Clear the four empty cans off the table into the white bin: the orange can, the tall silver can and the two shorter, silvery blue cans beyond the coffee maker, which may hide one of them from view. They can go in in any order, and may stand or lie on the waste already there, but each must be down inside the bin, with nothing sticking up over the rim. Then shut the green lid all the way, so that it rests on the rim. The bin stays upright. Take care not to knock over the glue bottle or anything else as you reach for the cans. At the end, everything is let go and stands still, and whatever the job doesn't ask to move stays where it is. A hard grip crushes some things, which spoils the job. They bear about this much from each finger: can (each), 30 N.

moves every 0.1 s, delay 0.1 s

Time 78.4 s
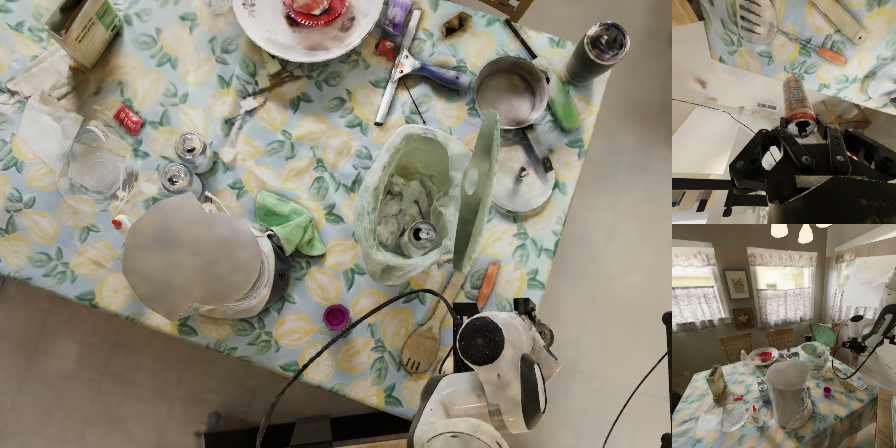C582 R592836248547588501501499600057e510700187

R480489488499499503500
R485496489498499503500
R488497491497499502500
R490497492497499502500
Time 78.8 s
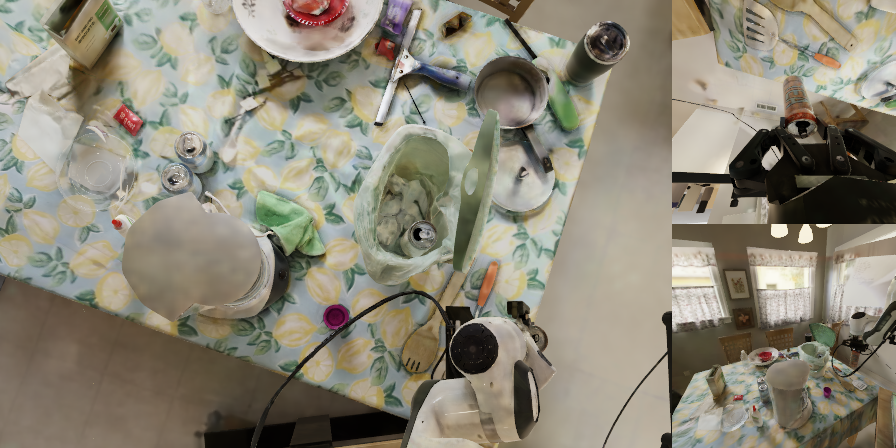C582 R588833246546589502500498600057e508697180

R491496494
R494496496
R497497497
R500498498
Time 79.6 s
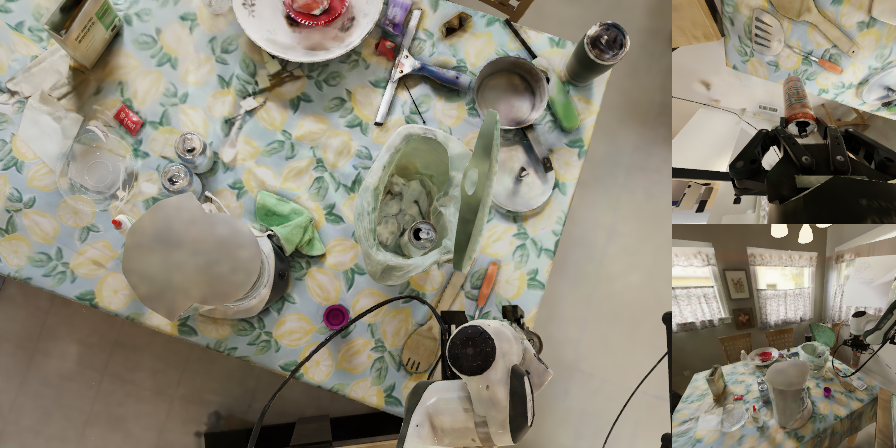C582 R585831245544590500499500600057e507696177

R501502501
R501502501
R501502501
R501502501
R501502501
R491489501
R481476501
R463457502501499499500
R447441503
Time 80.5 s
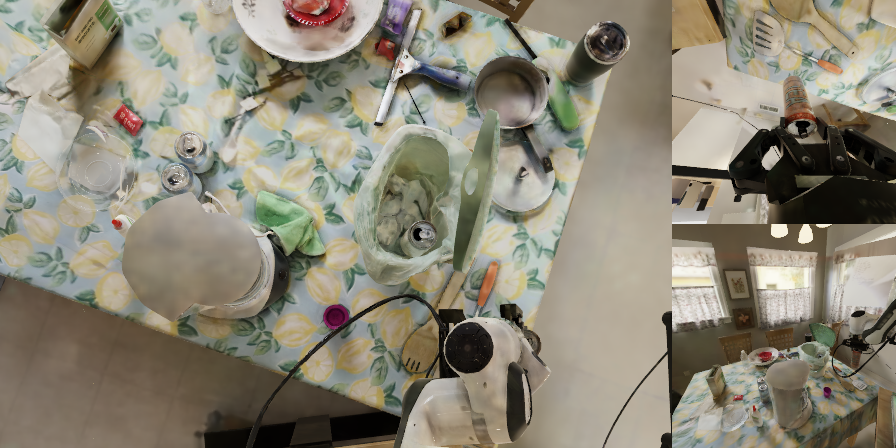C582 R584829245545590499499501600057e506695174

R434433504
R427430505503498500500
R425434509502497500500
R425439512502497500500
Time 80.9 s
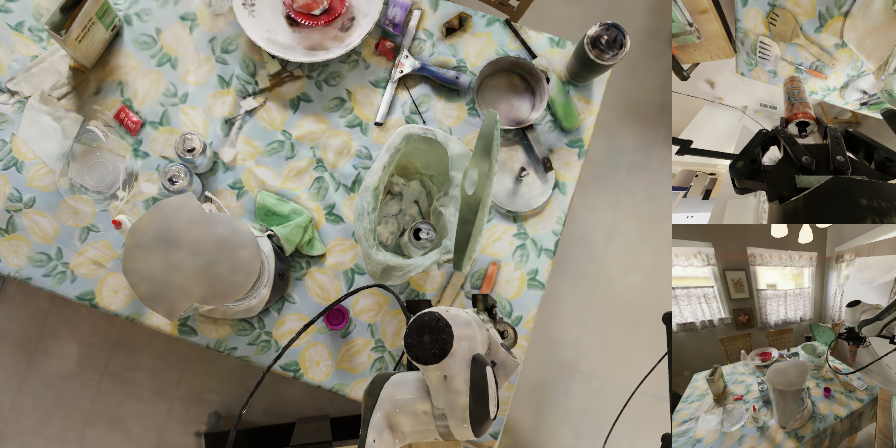C582 R567812249546589500498501600057e499693157

R429445522
R433450530501498500500
R441455544
R449458556501500499500
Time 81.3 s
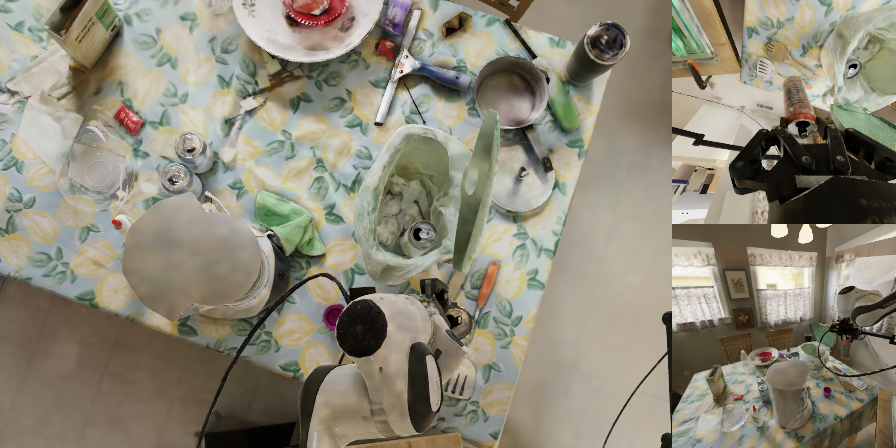C582 R546795255546589503494500600057e495694145

R460466570501501498500
R470474581
R483485590499502498500
R493493597498502498500
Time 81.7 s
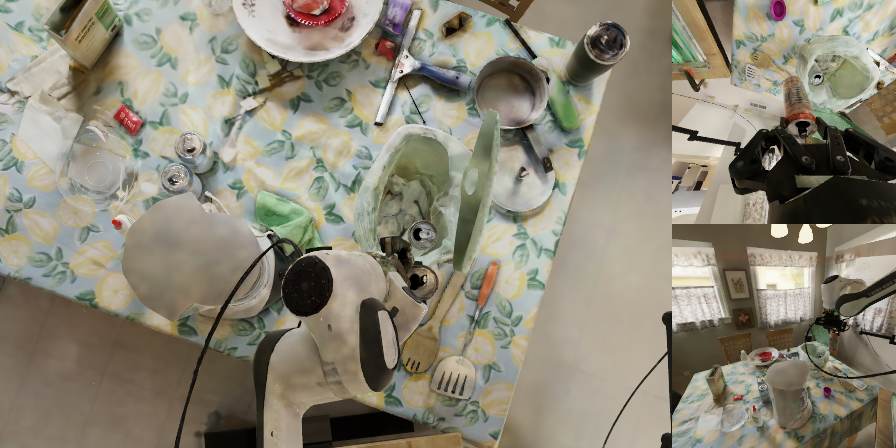C582 R532784272547588506491498600057e494693153

R505501600498502498500
R512505602498502498500
R520510599498502498500
R526513596
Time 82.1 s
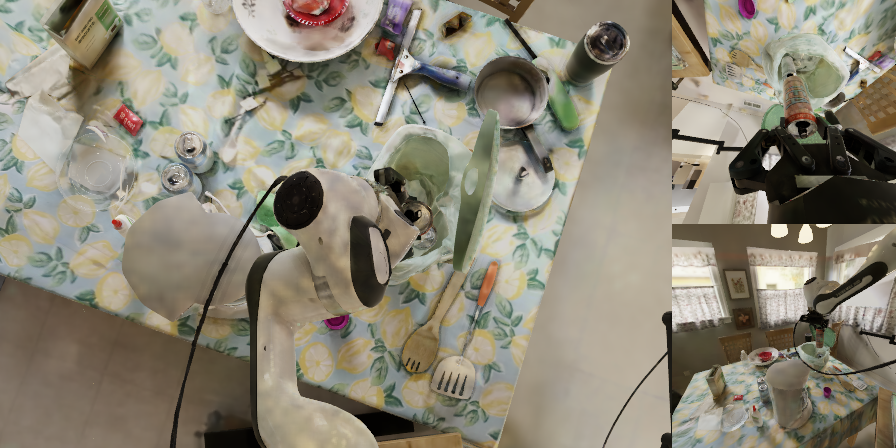C582 R532783298548588507491497600057e494695177

R528517580
R527520565
R520513543
R512505527
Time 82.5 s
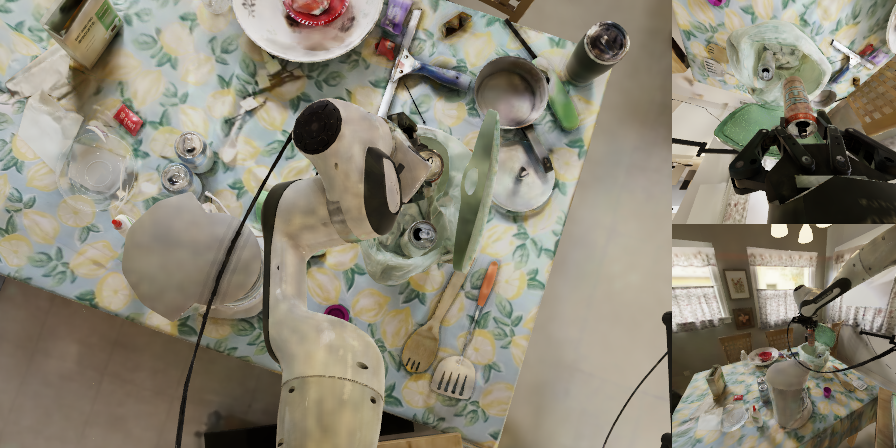C582 R537789318548587505492499600057e494702197

R507497516
R504493510
R504492507
R504494506
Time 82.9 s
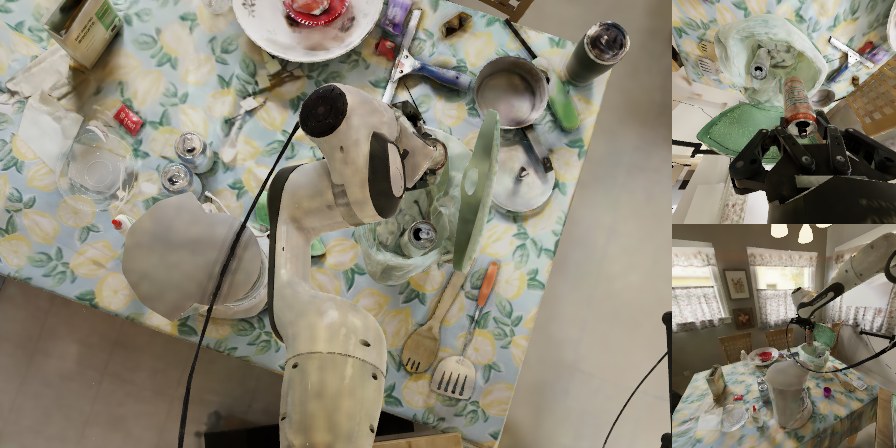C582 R539791322548587505492499600057e495705203

R503496505
R502499504
R500501503
R499501501
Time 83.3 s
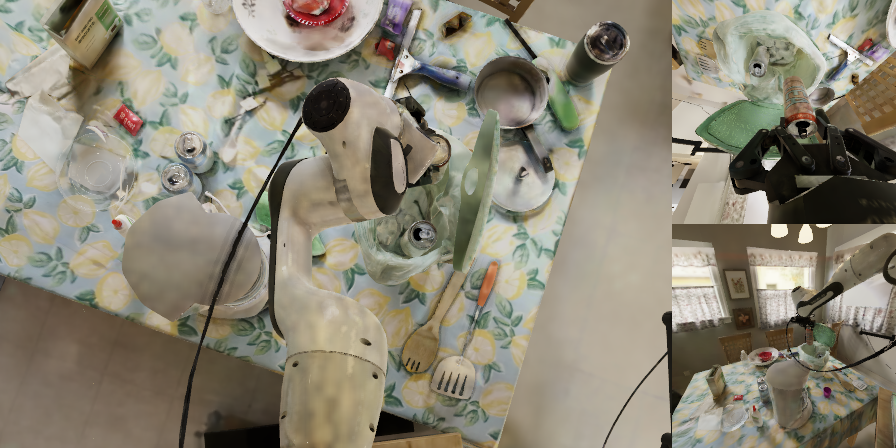C582 R540789323549587505492499600057e495705203

hold
hold
hold
hold
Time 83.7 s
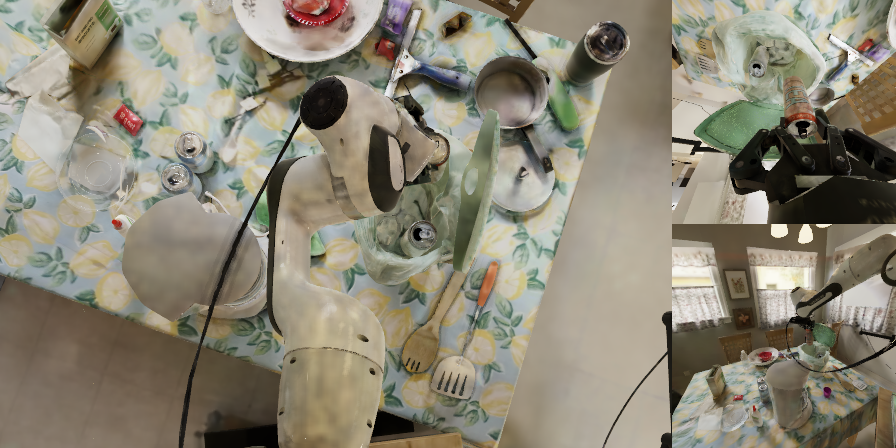C582 R540790324549587504492500600057e494706204

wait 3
R501512500501499501500
R502525502502499502500
R506546503502499503500
R509563505503499504500
R513573506503499503500
R515575506503500502500
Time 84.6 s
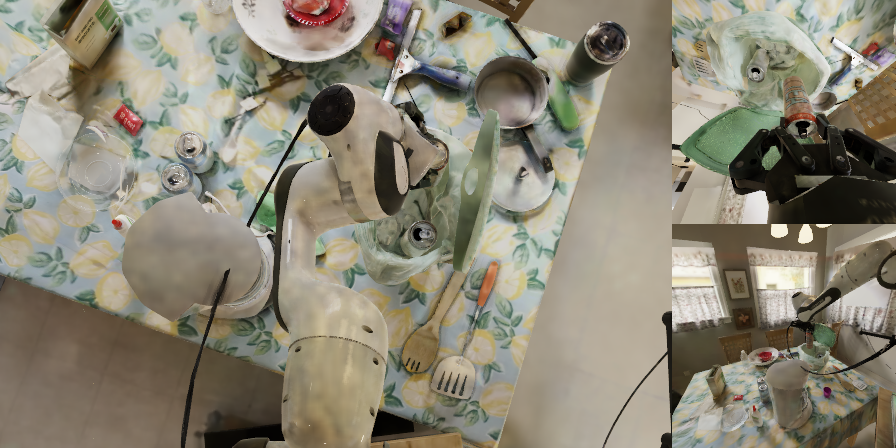C582 R541800324547588504491500600057e495708207

R514571507503500502500
R513566507504500501500
R512560507504500500500
R511556507504500500500
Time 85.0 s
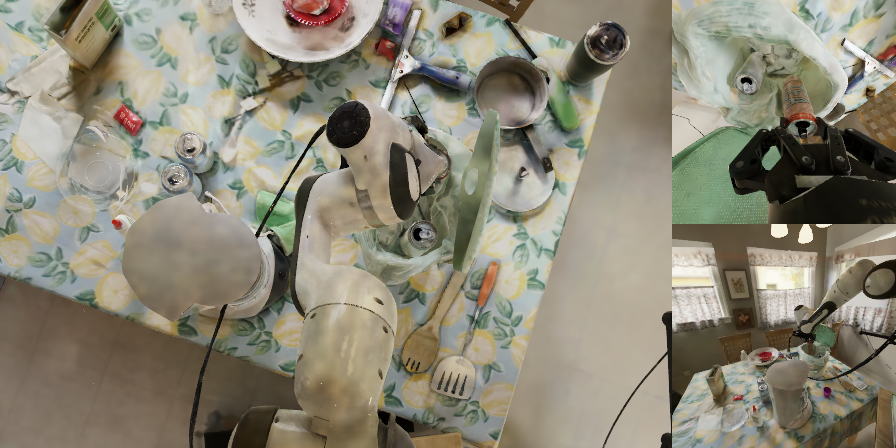C582 R545821324546589503491501600057e496714214

R509551506504500500500
R509547506504500499500
R507539506504500499500
R506532507504500499500
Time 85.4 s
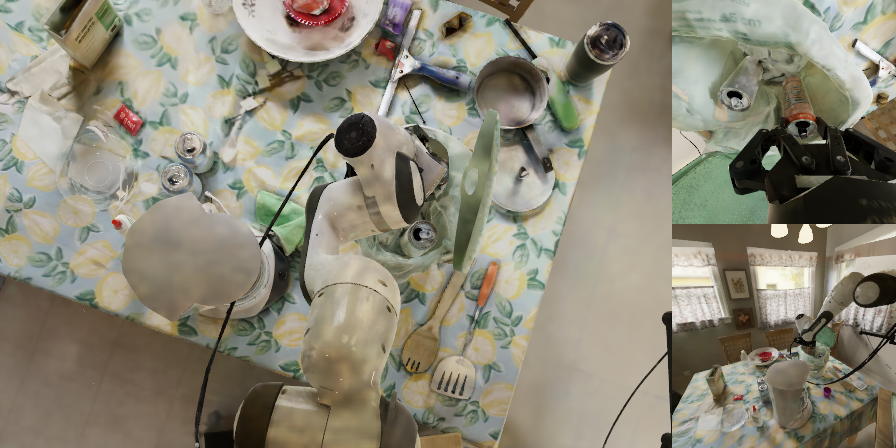C582 R547836324545589503492501600057e497720220

R504521506503500500500
R503512505
R503506506503499500500
R502504506503499500500
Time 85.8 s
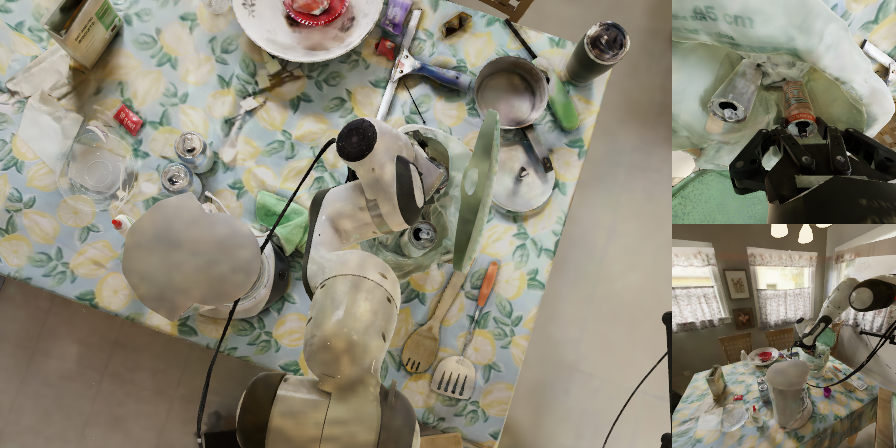C582 R548842324545589503492501600057e498723222

R502504506503499500500
R502504505503499500500
R502504505503499500500
R502504504
R500504503
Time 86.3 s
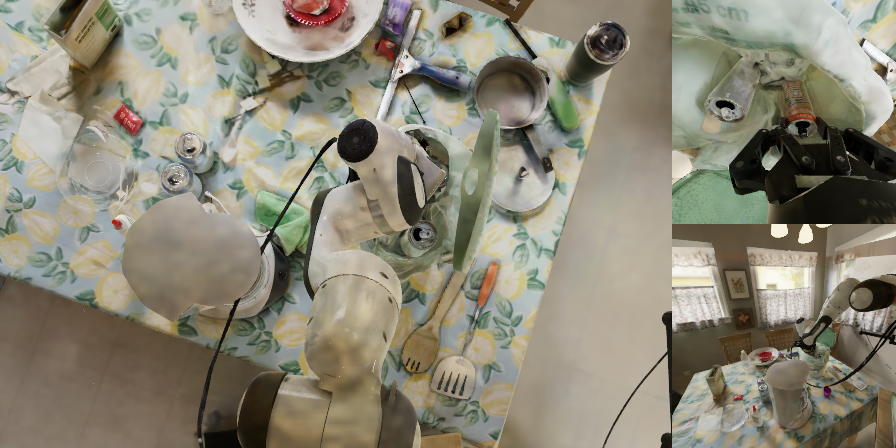C582 R549842325546589504491500600057e498723222

R498503501
R497502500
R498500500
hold
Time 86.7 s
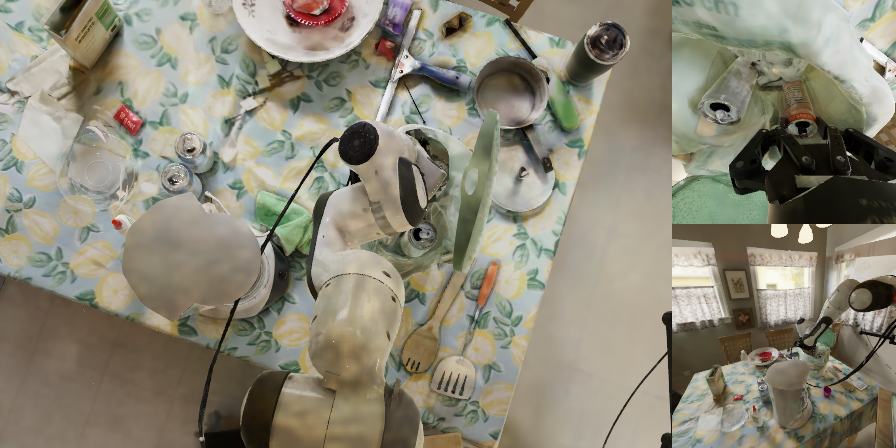C582 R549843326545589505491499600057e499723223

hold
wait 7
R499499499500500500508
R499499499500500500508
R499499499500500500506
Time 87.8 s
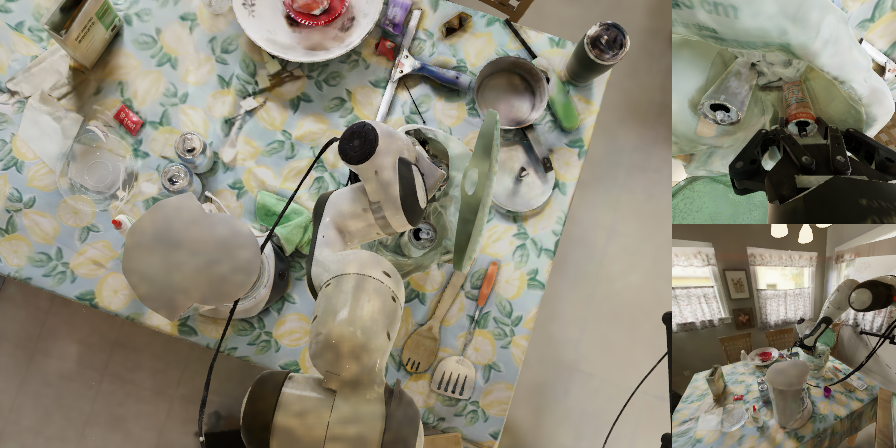C582 R549843326545589505491498600062e499723223

hold
hold
hold
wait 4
R499485498500500500524
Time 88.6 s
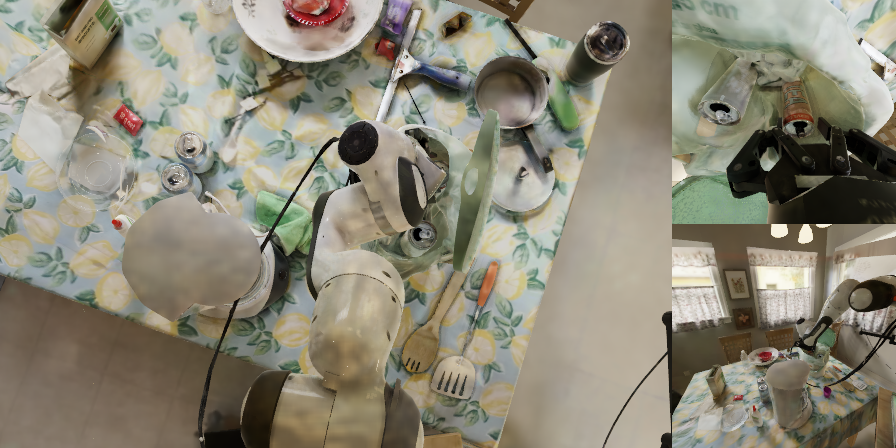C582 R549843326545589506491498600065e499723223

R498471497500500500524
R481454498500500500522
R463442496498500500513
R438447498496498501505
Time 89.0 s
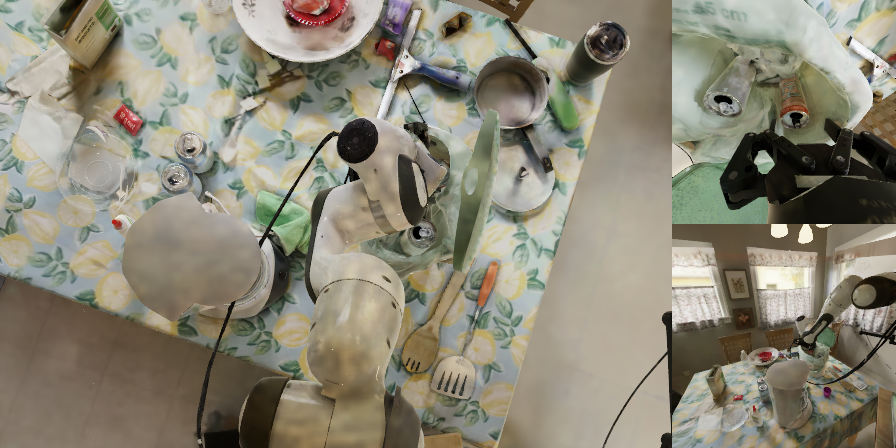C582 R547835328546589508491496599086e498720220

R420457499495497503500
R410475501494495505500
R408489503493494507500
R410500507492493508500
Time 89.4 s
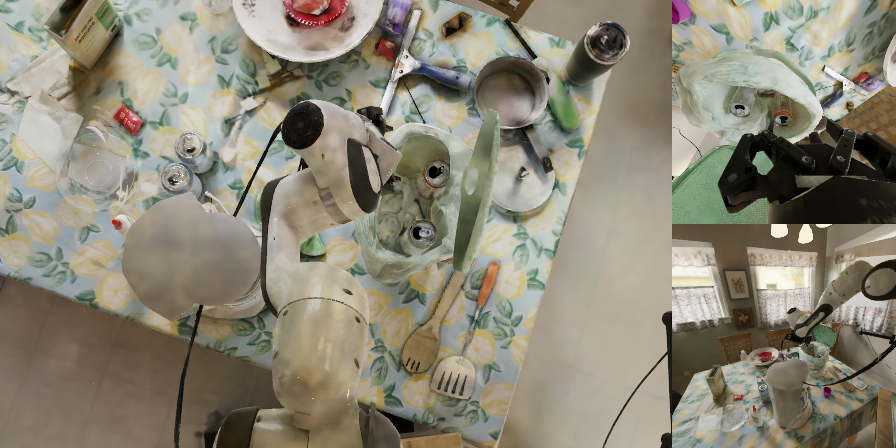C582 R524821330543590509485497599088e492714215

R413505511492491508500
R414510515492489509500
R414515519491488509500
R414521521491487510500
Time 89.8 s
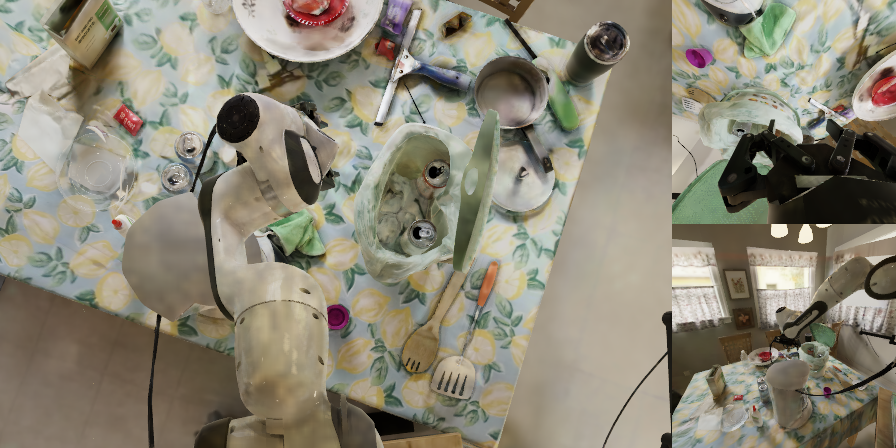C582 R495820332535593510476499597088e486714215

R413525523492486510500
R412530524492486510500
R412532523492486509500
R412536522493486509500
